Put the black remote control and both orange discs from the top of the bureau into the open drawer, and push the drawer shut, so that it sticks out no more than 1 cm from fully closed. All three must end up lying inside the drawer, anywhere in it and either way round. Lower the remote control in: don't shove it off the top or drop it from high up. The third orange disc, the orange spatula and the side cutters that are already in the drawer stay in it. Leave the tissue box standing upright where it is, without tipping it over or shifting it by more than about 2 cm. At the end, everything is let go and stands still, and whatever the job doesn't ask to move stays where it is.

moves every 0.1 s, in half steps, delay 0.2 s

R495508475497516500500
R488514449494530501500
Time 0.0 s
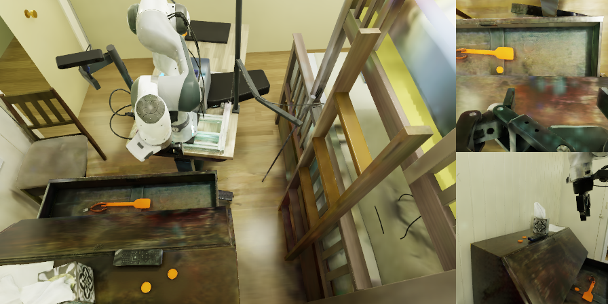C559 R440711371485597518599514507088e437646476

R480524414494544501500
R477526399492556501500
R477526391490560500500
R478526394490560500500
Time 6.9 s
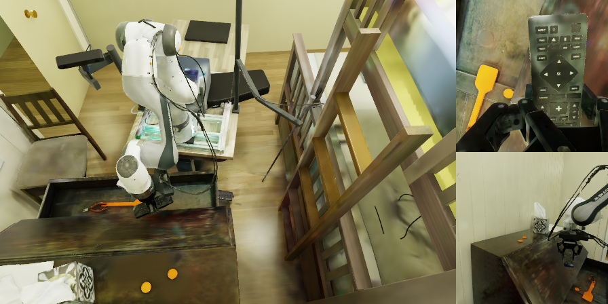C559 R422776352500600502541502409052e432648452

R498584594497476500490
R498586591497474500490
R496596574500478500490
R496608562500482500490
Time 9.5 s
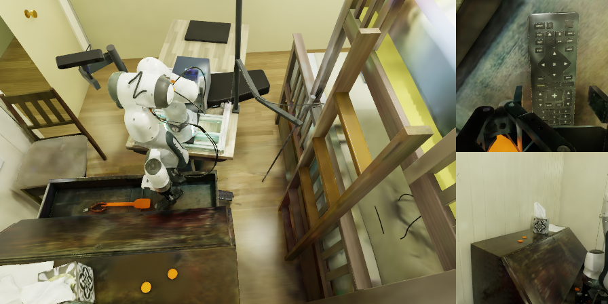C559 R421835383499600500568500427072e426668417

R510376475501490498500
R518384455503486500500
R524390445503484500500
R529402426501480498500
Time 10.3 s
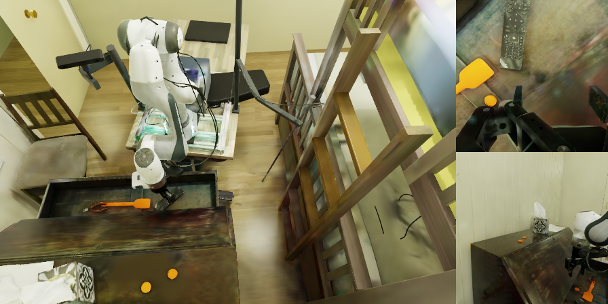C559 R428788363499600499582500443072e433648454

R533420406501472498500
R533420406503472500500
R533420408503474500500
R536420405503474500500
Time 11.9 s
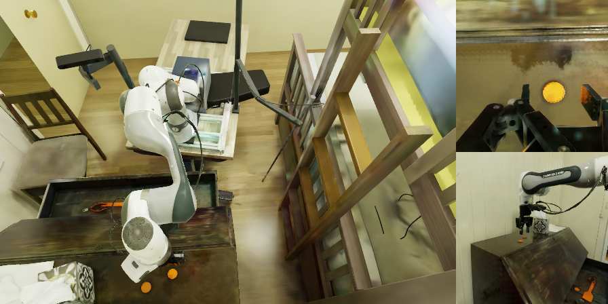C559 R450741286500600498600500505058e435677406

R501496506
R503492505
R506502502
R506504499
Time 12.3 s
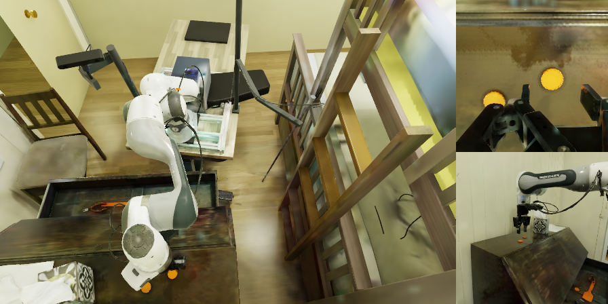C559 R450741282500600498600500507058e436683402

R504500498
hold
hold
hold
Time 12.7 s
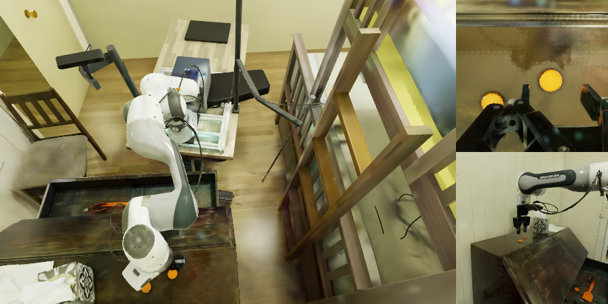C559 R451741282500600498600500507058e436684401

hold
R502520494
R503542487
R501558486
R499556492502500501500
R497534500
R497522500503502503500
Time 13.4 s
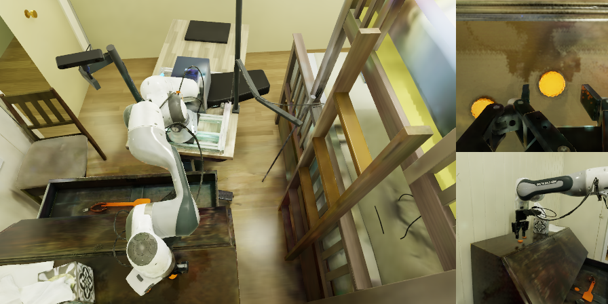C559 R451750281501600499600499507058e436687400

R497516500
R498514499
R500506497499500502460
R498502499500500500460
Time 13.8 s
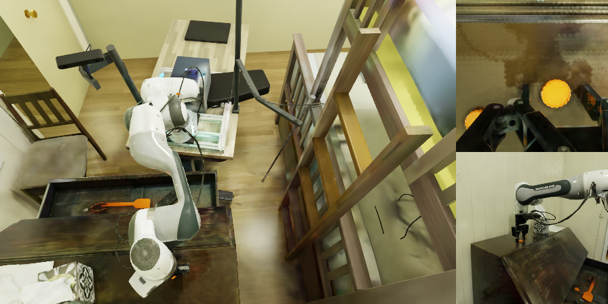C559 R451755281500600501600500507058e436688399

R500500500500500500460
R500502503500500500460
R502504501500500500465
R502504501500500500470
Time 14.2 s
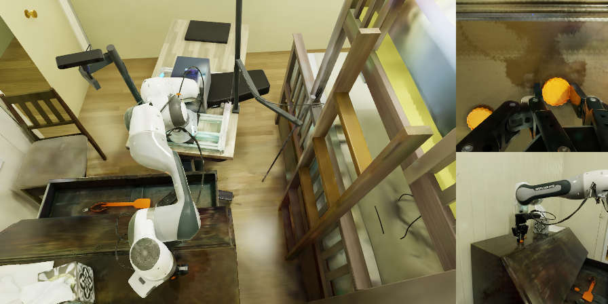C559 R451754280500600500600500507033e436688399

R502504501500500500470
R502504501500500500470
R502504501
R502504501
R502504501
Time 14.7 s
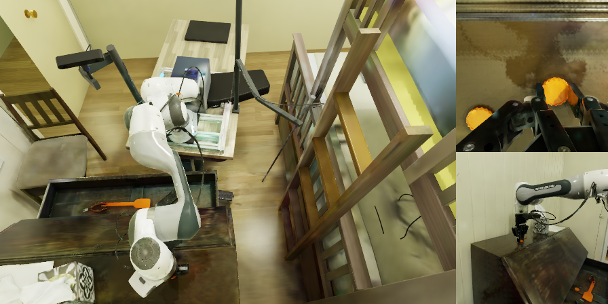C559 R451754280500600500600500507031e436688399

R502504501
R500484503
R499462504
R497440513
R495434525
R496464517
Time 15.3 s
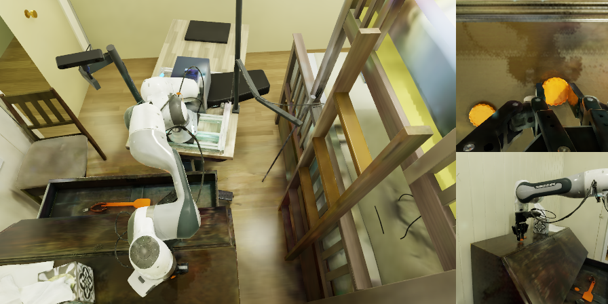C559 R451750281500600500600500507031e436687399

R498492506
R500506497
hold
R498492499
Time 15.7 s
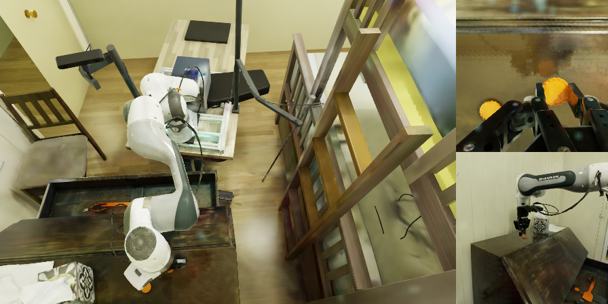C559 R451744284500600501600500507031e436683402

hold
hold
hold
hold
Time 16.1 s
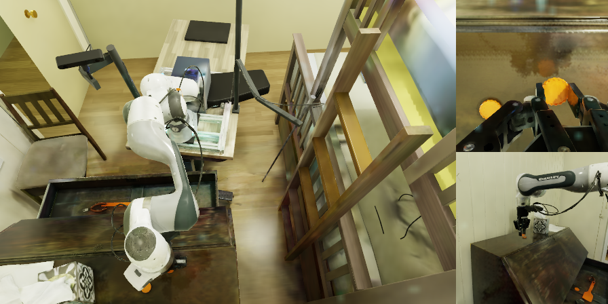C559 R451744284500600500600500507031e436682403

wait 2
R500500528
R500500557
R502502599
R501506617
R500528624
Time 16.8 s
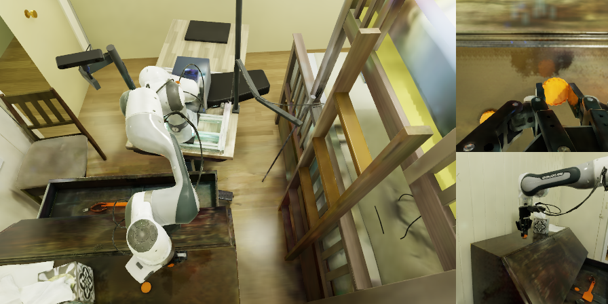C559 R451743291499600500600501507031e435674409

R501542622
R502560612
R499570605
R499578600
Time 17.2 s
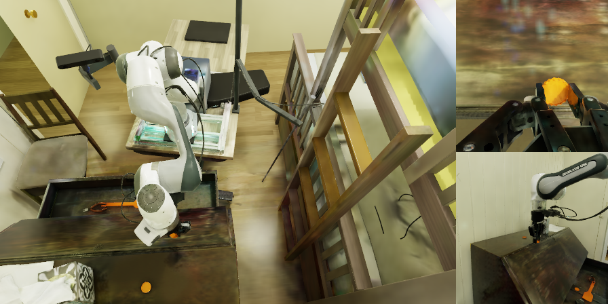C559 R451749316499600501600501507031e434657430

R499582597
R500580595
R501580594
R501578594
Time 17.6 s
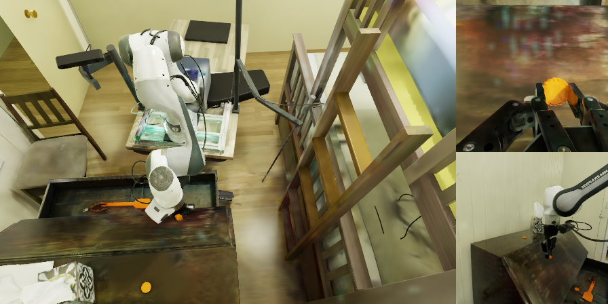C559 R451766336499600501600501507031e435651443

R500580595
R500580595
R501580594
R502582589
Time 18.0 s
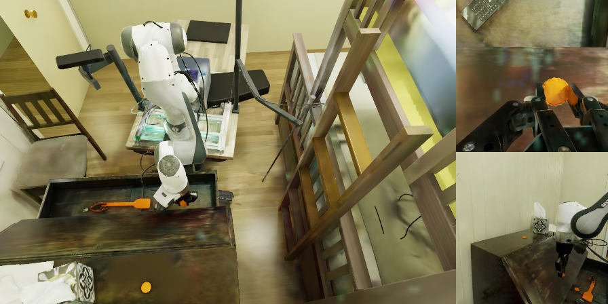C559 R451783356499600501600501508031e437649450

R500586585
R499600568
R498612553
R499622527
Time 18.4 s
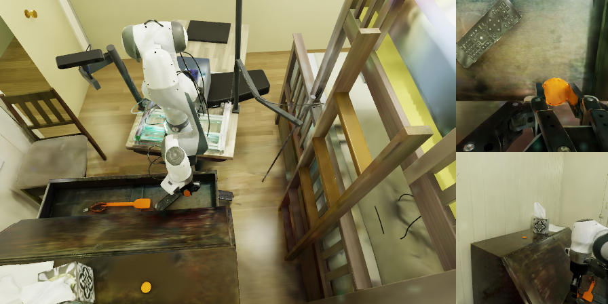C559 R452801375500600500600500508031e437650448

R496624512
R497618497
R498612493
R498584493
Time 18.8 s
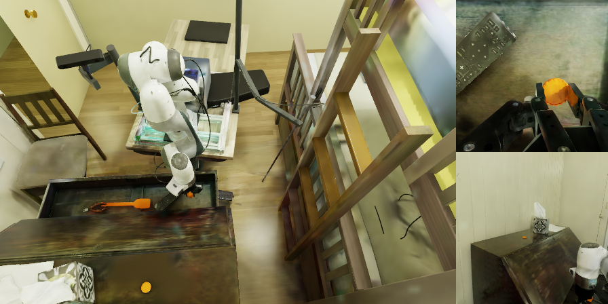C559 R452826382500600501600500508031e436660426

R495564496
R494536495
R495526496
R497514497500500500528
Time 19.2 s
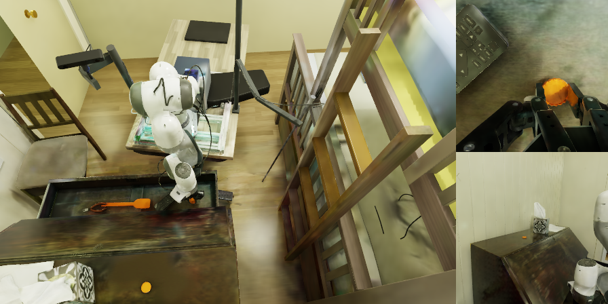C559 R452843381500600500600500508031e444674410

R496506499500502500528
R494498498500502500528
R496498499500502500520
R497498500500500500510
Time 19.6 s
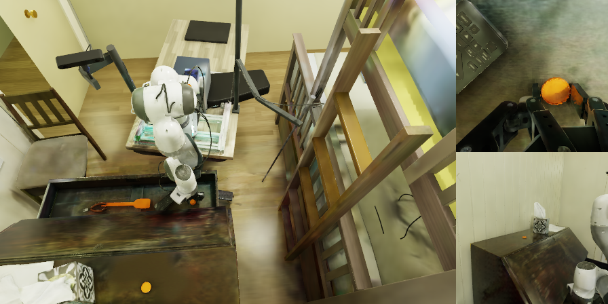C559 R452845381500600500600500508043e445677407

R497498500
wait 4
R497472500
R498442499
R500400500
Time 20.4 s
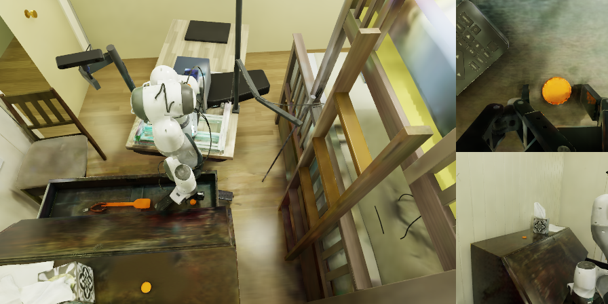C559 R452845381500600500600500507059e443675409

R499382502
R495376493
R494378482
R493386464500500500500
